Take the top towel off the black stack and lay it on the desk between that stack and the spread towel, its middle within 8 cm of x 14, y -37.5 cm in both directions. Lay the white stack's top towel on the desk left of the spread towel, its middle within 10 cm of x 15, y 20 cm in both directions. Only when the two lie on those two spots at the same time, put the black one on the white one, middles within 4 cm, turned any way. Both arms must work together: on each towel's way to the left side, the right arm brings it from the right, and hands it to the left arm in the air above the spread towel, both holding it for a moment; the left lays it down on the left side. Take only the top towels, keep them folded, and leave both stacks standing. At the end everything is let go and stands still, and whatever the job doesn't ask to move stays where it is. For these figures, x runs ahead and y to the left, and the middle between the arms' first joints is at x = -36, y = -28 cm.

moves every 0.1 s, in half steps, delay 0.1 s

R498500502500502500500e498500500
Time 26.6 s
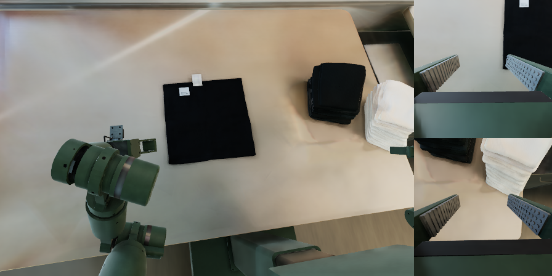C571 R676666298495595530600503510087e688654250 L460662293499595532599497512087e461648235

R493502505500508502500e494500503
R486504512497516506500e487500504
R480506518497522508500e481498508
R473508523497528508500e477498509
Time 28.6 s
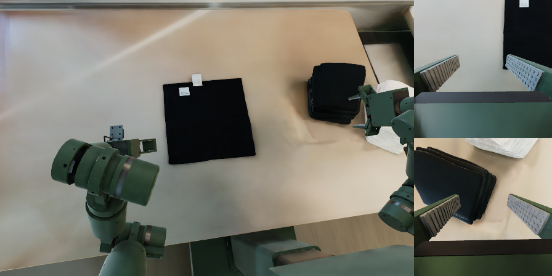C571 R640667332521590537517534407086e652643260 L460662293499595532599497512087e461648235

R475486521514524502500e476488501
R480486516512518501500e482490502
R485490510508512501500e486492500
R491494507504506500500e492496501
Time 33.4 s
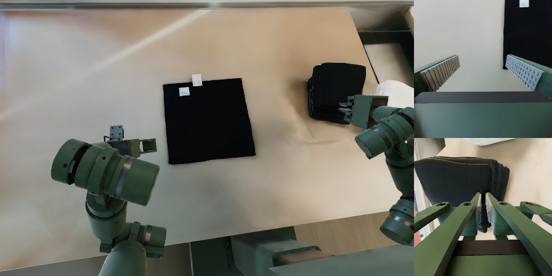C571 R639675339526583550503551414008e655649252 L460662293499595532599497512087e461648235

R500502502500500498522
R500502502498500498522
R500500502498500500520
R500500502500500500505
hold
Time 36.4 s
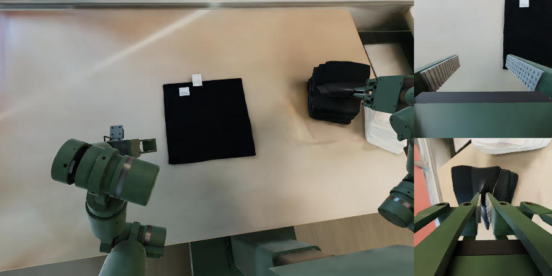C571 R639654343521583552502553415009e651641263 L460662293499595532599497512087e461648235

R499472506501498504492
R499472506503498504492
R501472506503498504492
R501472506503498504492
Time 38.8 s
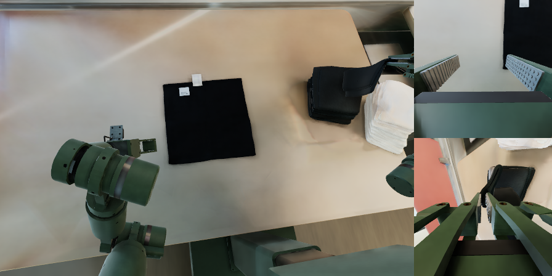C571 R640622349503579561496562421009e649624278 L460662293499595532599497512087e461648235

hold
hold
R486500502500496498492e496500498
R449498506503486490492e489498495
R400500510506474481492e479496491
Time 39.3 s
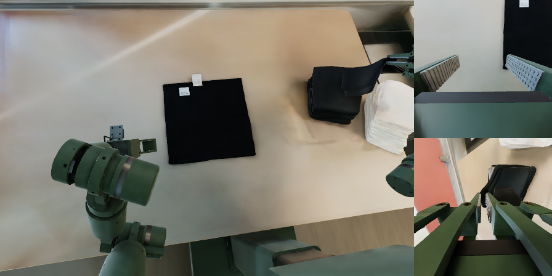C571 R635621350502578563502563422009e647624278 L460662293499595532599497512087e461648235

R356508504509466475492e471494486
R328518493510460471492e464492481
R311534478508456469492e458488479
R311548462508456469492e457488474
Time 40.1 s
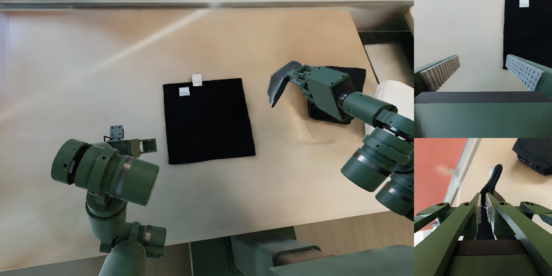C571 R566638338493570571566556450008e633620270 L460662293499595532599497512087e461648235

R453528474503488490492e485496488
R485510492502496496492e497500496
hold
hold
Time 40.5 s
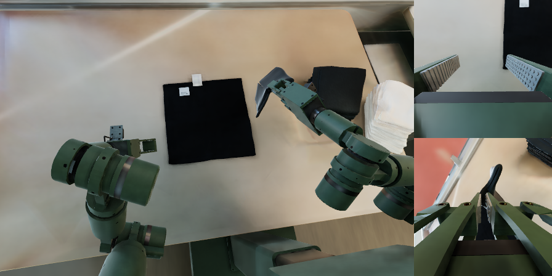C571 R560642335493569572571554455008e631620267 L460662293499595532599497512087e461648235

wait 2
R507508495
R513518490
R515522490
R515522490
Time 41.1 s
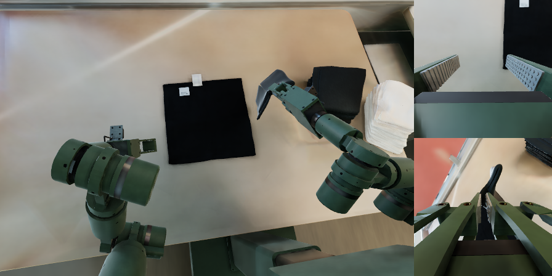C571 R562645334492569572571554455009e632623267 L460662293499595532599497512087e461648235

R515522490498500500492
R515522490
R511516493
R512510487e515504510
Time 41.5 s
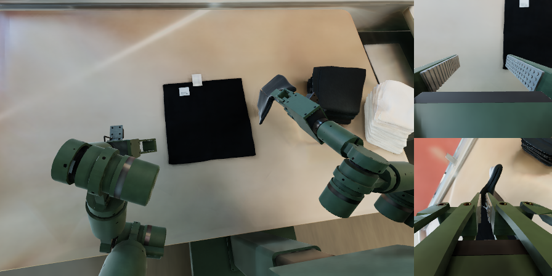C571 R565649332492570571571554454009e636626267 L460662293499595532599497512087e461648235

R516506482498500502492e517504510
R518506482
R519508480
R519508480
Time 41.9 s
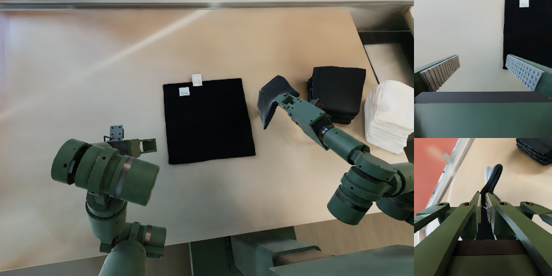C571 R569650328492570570570554454009e638628267 L460662293499595532599497512087e461648235

R519508480498502500492
R514506484
R518506488496500501492e515502510
R523506491494500503492e521504513
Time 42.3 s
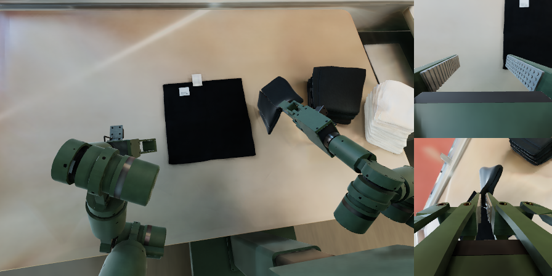C571 R572652324492572569570553452009e641631266 L460662293499595532599497512087e461648235

R527504495494502503492
R525508493494502501492
R525508493494502501492
R525508493494502503492
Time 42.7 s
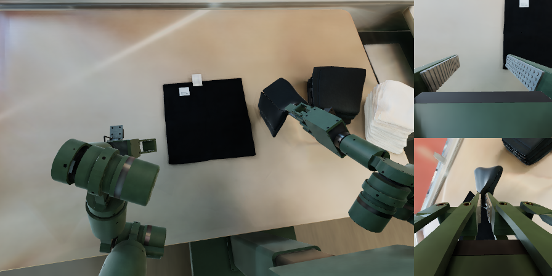C571 R578653323492575566568552448009e645632267 L460662293499595532599497512087e461648235

R521506495
R521508495496500501492
R525510495492500503492
R527510495491500505492
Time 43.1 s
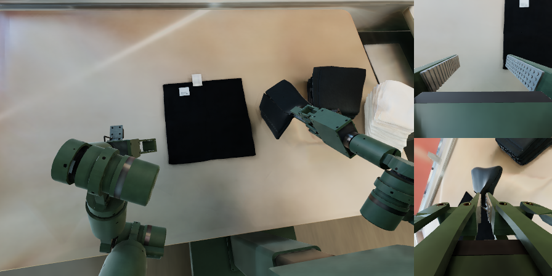C571 R583655321490578562566551446009e648635267 L460662293499595532599497512087e461648235

R525510495491502505492
R525512495492502503492
R525512495494500503492
R523510497494500503492
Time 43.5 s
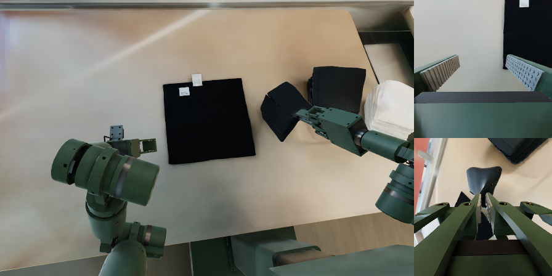C571 R588657320489581558564551442009e652637267 L460662293499595532599497512087e461648235

R521512497492502503492
R521514497492502503492
R523516497491500505492
R525516495491500505492
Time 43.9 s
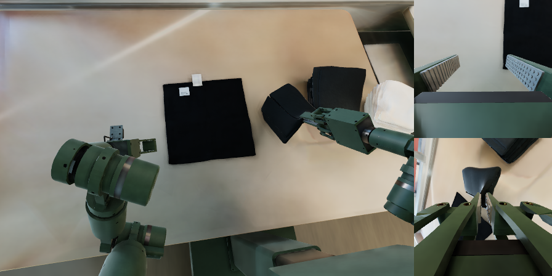C571 R593660320486584553562549438009e656640266 L460662293499595532599497512087e461648235

R525516495492500503492
R523516497492500503492
R519512496494502503492
R517514496494502503492
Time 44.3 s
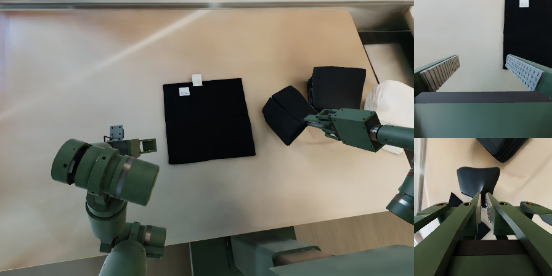C571 R597663319484586548560547435009e660642265 L460662293499595532599497512087e461648235

R517520496491500505492
R519522496491500505492
R519520496492500503492
R519520496492500503492
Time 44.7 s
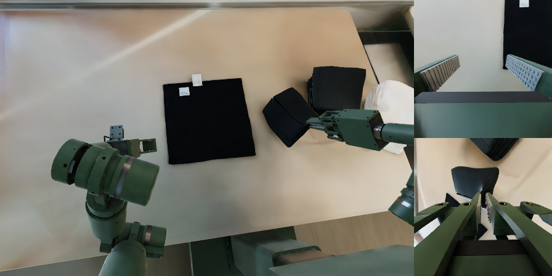C571 R601667318482589542559544432009e664645263 L460662293499595532599497512087e461648235

R519522496492500503492
R517518496494500503492
R513518496494500503492
R513522494494500501492
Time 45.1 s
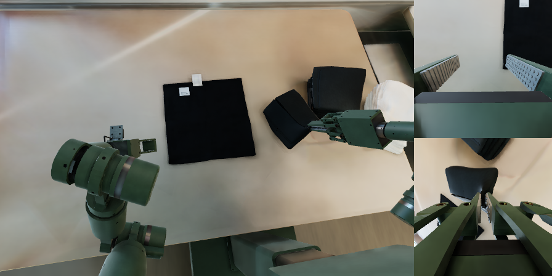C571 R605671317479591537557542429009e668647261 L460662293499595532599497512087e461648235

R513524494494500501492
R513526494494500503492
R513526496492500503492
R513524496492500501492
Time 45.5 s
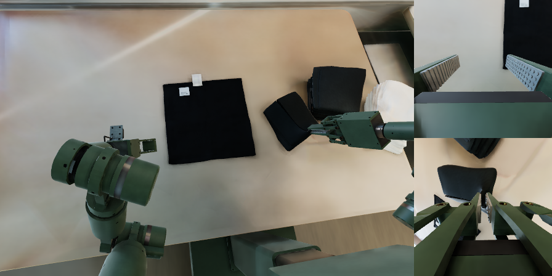C571 R607677316478592532556539427009e671649259 L460662293499595532599497512087e461648235

R511520495
R507520495498500500492
R504522497
R504522497498500500492
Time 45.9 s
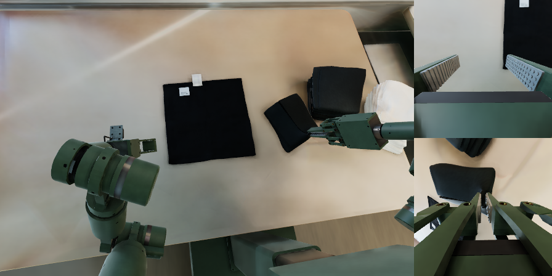C571 R609681315478593530556538426009e673650257 L460662293499595532599497512087e461648235

R504522497
R504518497498500500492
R504516497
R502514498498498498492
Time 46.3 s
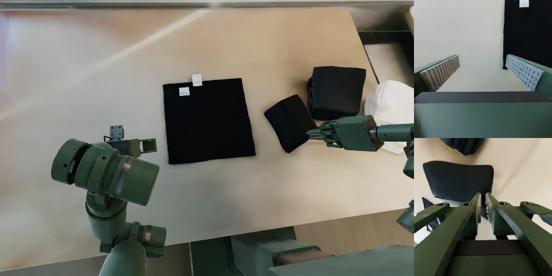C571 R610685314478593529556537425009e675651255 L460662293499595532599497512087e461648235

R502514498
R502512498
R502510496
R500510498
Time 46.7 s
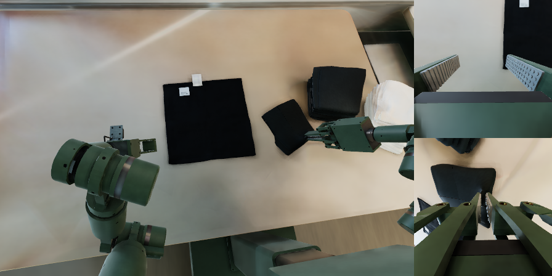C571 R610687314478593528556536426009e676652254 L460662293499595532599497512087e461648235

R500510498
R502508498
R502506500
R500506500498500500492
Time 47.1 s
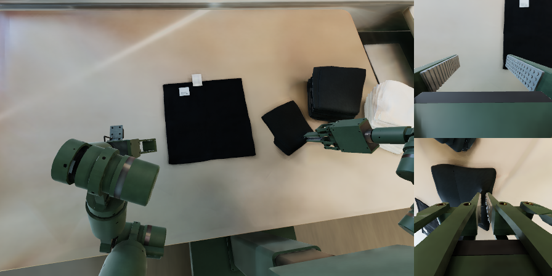C571 R610689314478593528556536426009e677652253 L460662293499595532599497512087e461648235

R500506498
R500506498
R500506500
R502504500
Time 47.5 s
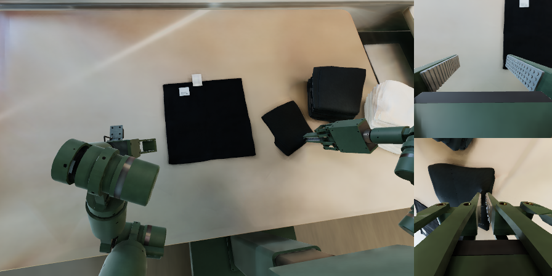C571 R610690313479594528556535425009e677652252 L460662293499595532599497512087e461648235

R502504498
R500504498
R500506500
R500506500
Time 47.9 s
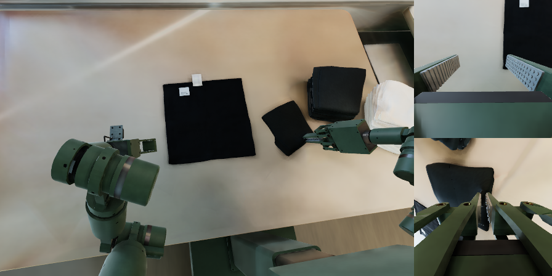C571 R610691313478594528556535425009e677653252 L460662293499595532599497512087e461648235

R502504498
R502504498
R500506500498500498492
R500504500
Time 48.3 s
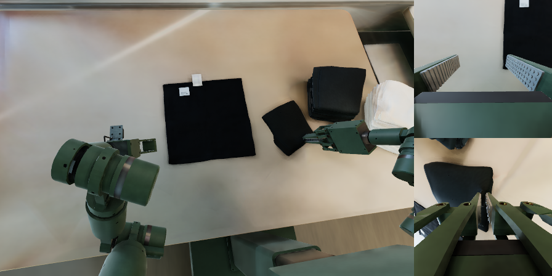C571 R611693313479594527557534425009e678653251 L460662293499595532599497512087e461648235

hold
hold
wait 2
R500498500502500500540
R500496502502500500540
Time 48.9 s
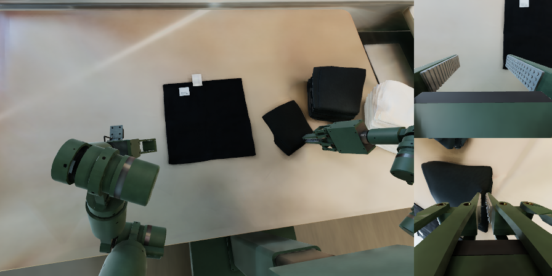C571 R611692313479594528557534425013e677653252 L460662293499595532599497512087e461648235

R500492500500500500536
R500486500500500500516
R500478502
R500472502
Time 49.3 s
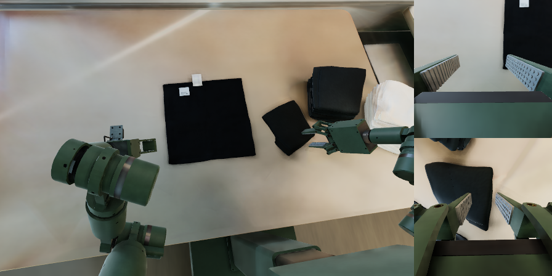C571 R611690313480594527557534425048e676652253 L460662293499595532599497512087e461648235

R498472500
R498478500
R500476502
R500472502
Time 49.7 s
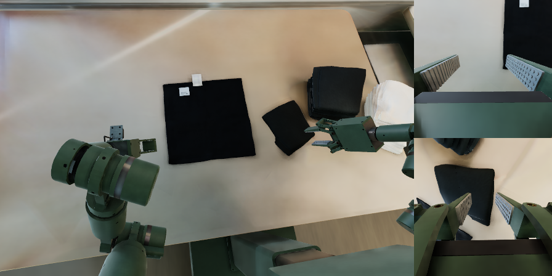C571 R611685313480594527557534425048e675651255 L460662293499595532599497512087e461648235

R498472502
R498478500
R500488500
hold
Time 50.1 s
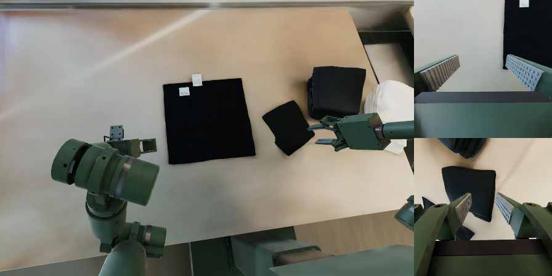C571 R611680313479594527557534425048e673649258 L460662293499595532599497512087e461648235

hold
hold
L504500502500504500500e500500502
L515496510500514498500e501496506
L530492518502528496500e503494510
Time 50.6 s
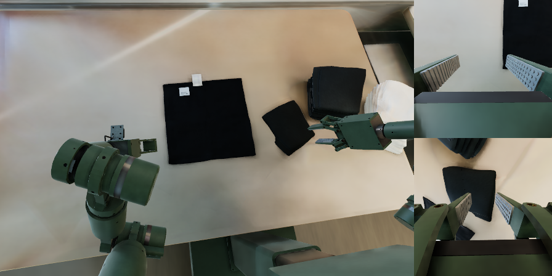C571 R611680313479594527557534425048e673649258 L461662294500595532600496509087e461648236

L543488526505540495500e504490515
L555482529507550493500e505488521
L567474530511558491500e507484523
L575464531513562490500e507482525
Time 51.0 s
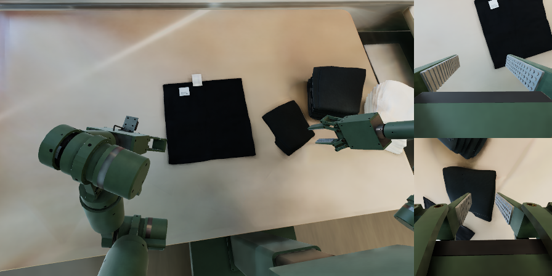C571 R611680313479594528557534425048e673649258 L474658300519592534595492469087e462645240

L579456530518566488500e506480529
L581448526524566487500e509480525
L582442520526564485500e509480523
L579438514528560485500e507480523
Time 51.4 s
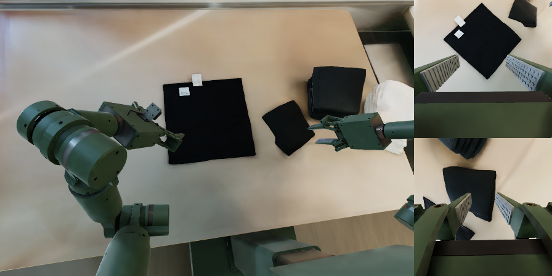C571 R611680313479594528557534425048e673649258 L492648305545583532566493425087e464641245

L572436507530554486500e507482521
L562438504530548486500e508484519
L548444500526538487500e506484517
L534456498519528492500e504488513
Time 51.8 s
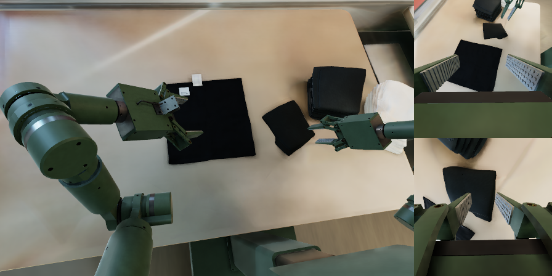C571 R611680313479594528557534425048e673649258 L506634306564571529535506406087e465638249

L520474500511516495500e501492508
L508492501504506499500e500498502
L500500500
hold
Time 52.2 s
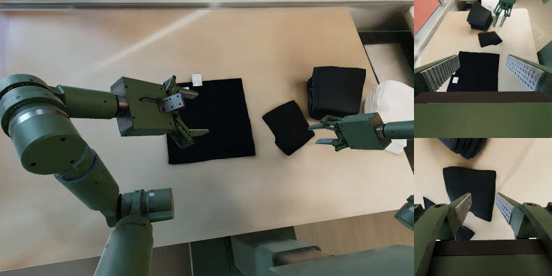C571 R611680313479594528557534425048e673649258 L508631306568568528528511405087e466636250

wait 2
R521496513500506500500e506498503
R581480542500528496500e517496512
R657458570503552494500e532490522
R709442572502570496500e543486528
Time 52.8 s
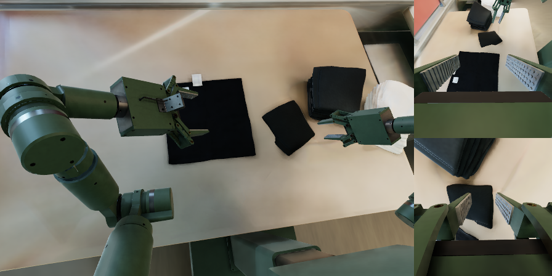C571 R624677319486594530545534417048e675648260 L508631306568568528528511405087e466636250

R735434552500582498500e547484530
R733434521500582502500e547482528
R703442491500576504500e543482524
R652456477499562506500e534486518
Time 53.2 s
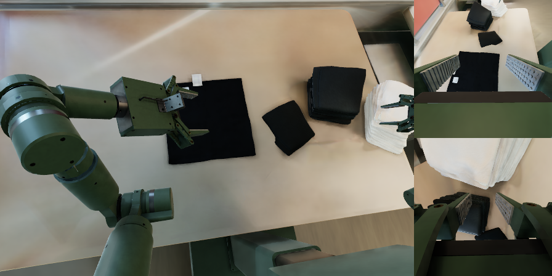C571 R673664327506594532491533406048e685645265 L508631306568568528528511405087e466636250

R587474481501536506500e521492511
R531490492500512502500e508498503
R506498499
hold
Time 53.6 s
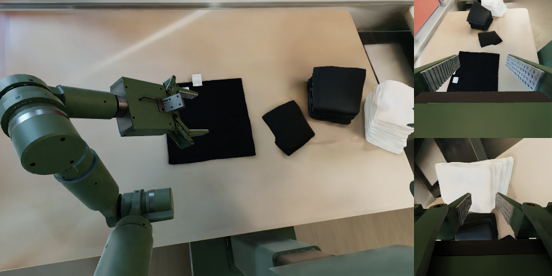C571 R689659324511595530469532411048e689644267 L508631306568568528528511405087e466636250

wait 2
R500510502
R498520502502502500500
R498522500
R500520500
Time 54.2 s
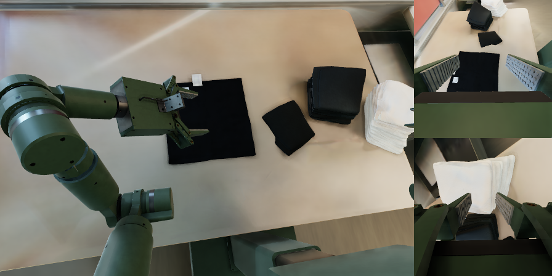C571 R689662324511594531468533411048e689645265 L508631306568568528528511405087e466636250

R500518500498502500500
R500516500
R500514500
R500512500500502500500
